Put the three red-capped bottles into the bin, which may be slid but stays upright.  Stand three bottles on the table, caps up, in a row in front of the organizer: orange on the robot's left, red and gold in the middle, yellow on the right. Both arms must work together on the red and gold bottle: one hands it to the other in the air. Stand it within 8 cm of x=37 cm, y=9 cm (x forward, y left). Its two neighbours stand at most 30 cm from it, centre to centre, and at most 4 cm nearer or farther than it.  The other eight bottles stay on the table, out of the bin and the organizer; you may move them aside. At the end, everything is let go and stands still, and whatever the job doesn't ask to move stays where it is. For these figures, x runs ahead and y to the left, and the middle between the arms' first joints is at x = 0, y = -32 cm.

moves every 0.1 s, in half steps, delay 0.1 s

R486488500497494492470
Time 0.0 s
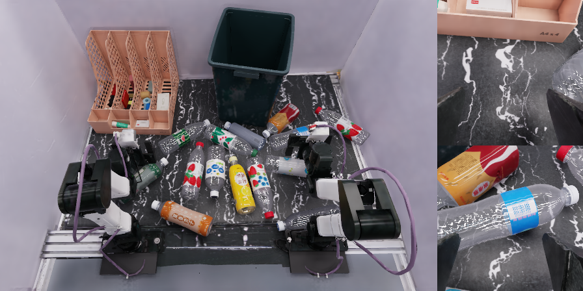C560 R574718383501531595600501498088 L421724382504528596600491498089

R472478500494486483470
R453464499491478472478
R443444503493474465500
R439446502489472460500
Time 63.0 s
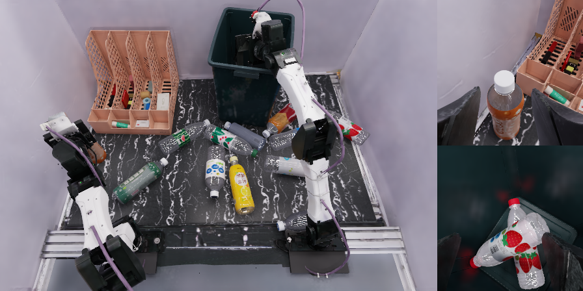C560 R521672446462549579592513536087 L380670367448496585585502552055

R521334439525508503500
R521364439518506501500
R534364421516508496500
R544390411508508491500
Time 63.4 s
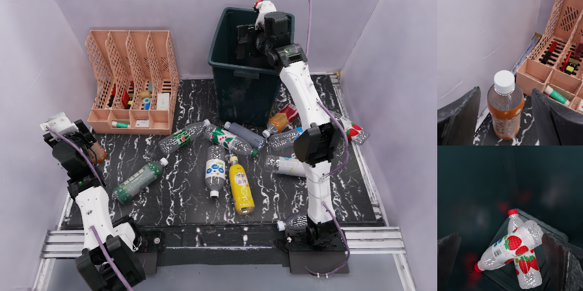C560 R522655442465540585593510534087 L380670367448496585585502552055

R552416402500508486500
R552438405496508484500
R551458415494506483500
R548480426491504483500
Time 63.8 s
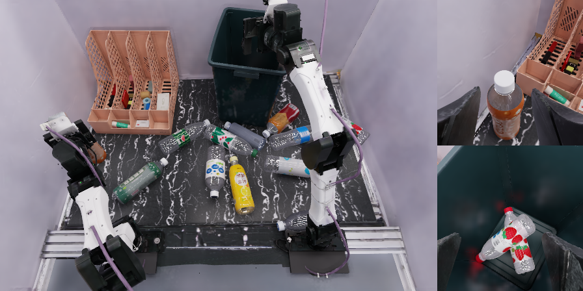C560 R527644432469539587595507531087 L380670367448496585585502552055

R544494436490504484500
R538492445491502486500
R534488449494502489500
R532482453496502490500
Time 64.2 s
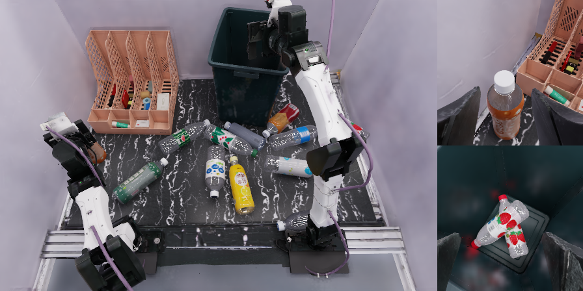C560 R531644425472544585595503530087 L380670367448496585585502552055

R532482453496502490500
R532478456497502492500
R534480457497502492500
R534480457497502492500
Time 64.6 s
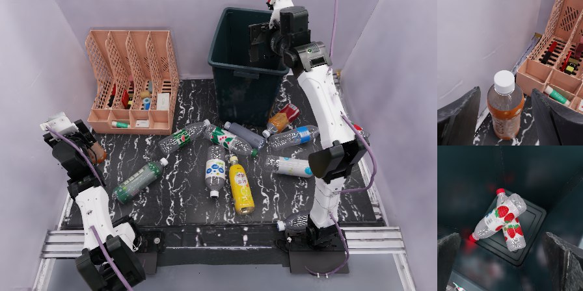C560 R532644423473546585596502529087 L380670367448496585585502552055

R532482462499502493500
R530482467499502493500
R528484472500502494500
R525482477500502494500
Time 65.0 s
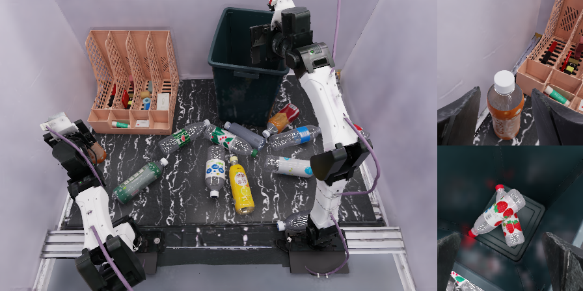C560 R533644420473547584596501530087 L380670367448496585585502552055

R525482477
R525480477
R523478480
R516478484
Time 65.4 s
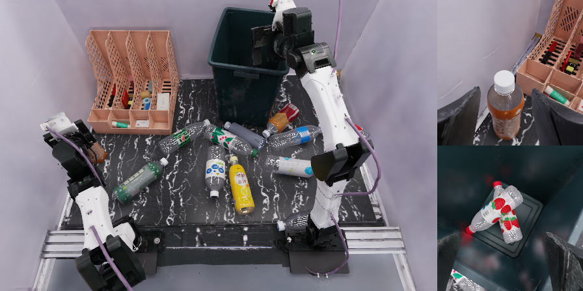C560 R536644419475548584596500529087 L380670367448496585585502552055

R507486490
R500496497
hold
R497500503
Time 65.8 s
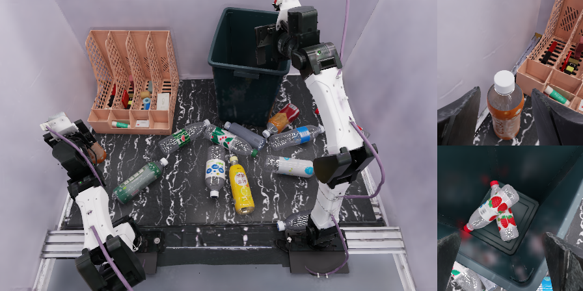C560 R537642417475548584596499529087 L380670367448496585585502552055

R497500503
R497500503
R496502504
R497504506
R497504506
R497504506
R497504506
R490500476494500500500
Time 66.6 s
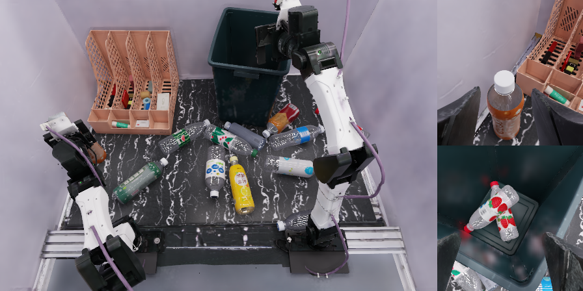C560 R537641417475547585596499529087 L380670367448496585585502552055

R483498446487500499500
R481498439486500497500
R477498418480500497500
R478500405479500499500
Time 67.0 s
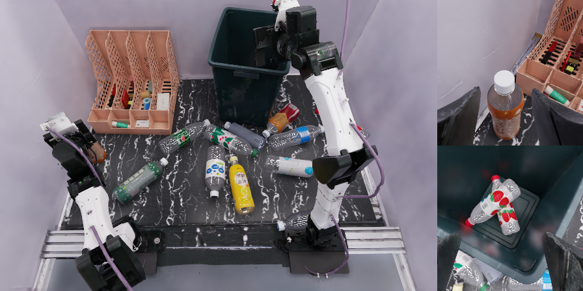C560 R535641413476551583596498529087 L380670367448496585585502552055

R483504395475502497500
R484516391472502497500
R484524391469504497500
R487536394467504496500
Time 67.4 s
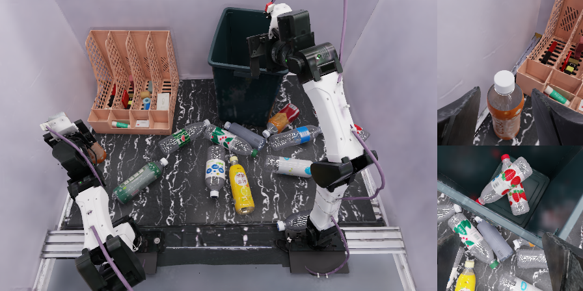C560 R531641399476560576595500530087 L380670367448496585585502552055

R487554400465504496500
R488568407462506496500
R490578411459506496500
R488582418459506496500
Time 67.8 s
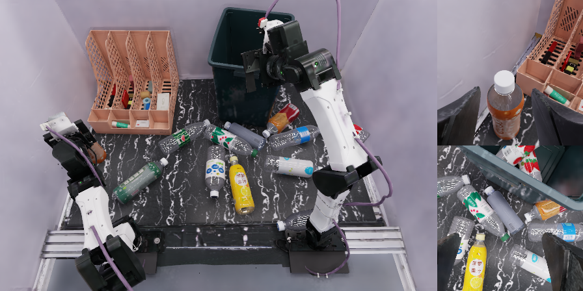C560 R528647387477570568595502531087 L380670367448496585585502552055

R488586421460506494500
R488586421460506494500
R488584421462506496500
R488580424465506496500
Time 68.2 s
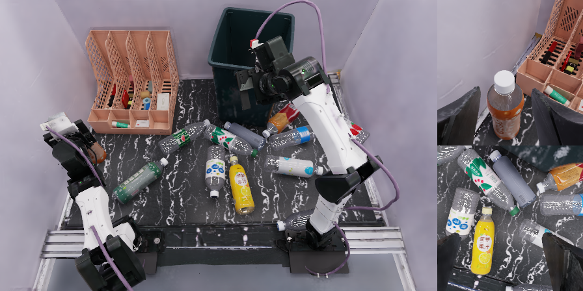C560 R525660376480583552596505529087 L380670367448496585585502552055

R490582422466504497500
R488582424465504499500
R488582424466504500500
R484578428467504502500
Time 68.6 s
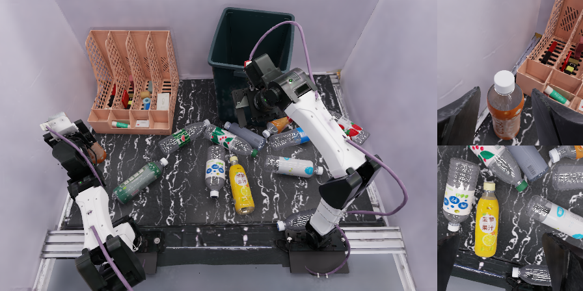C560 R524672366484591539596505526087 L380670367448496585585502552055

R481580428469504503500
R479578431472504503500
R479578434473504504500
R479578436476504504500
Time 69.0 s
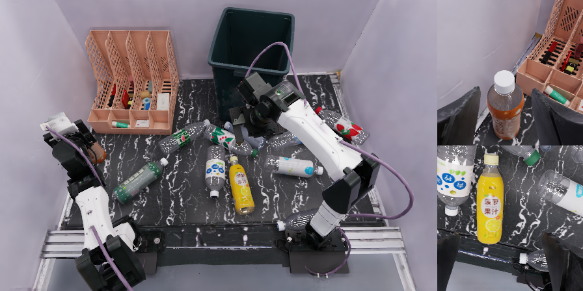C560 R523683358487596526597507524087 L380670367448496585585502552055

R480580438476504504500
R481574442477504506500
R480576446479504504500
R481576451480504506500
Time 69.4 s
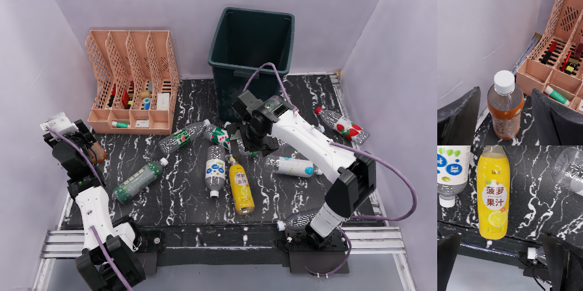C560 R520696349488598515597509522087 L380670367448496585585502552055

R484558459484504504500
R487554465487504504500
R486546472490504504500
R491548472490502504500
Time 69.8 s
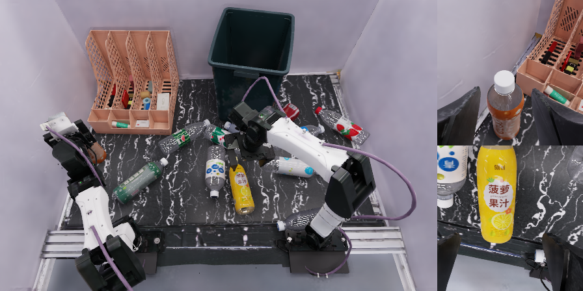C560 R519704346487599510597510521087 L380670367448496585585502552055

R493544473490502501500
R494540477492502503500
R496536479493502501500
R497536477492500500500
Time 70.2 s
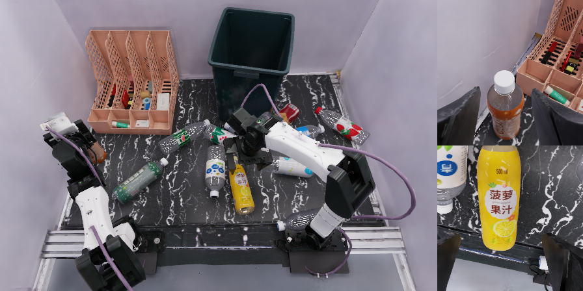C560 R518708345486599510597512520087 L380670367448496585585502552055

R499534479492500500500
R497534480493500499500
R499536479492500497500
R500536477490500496500
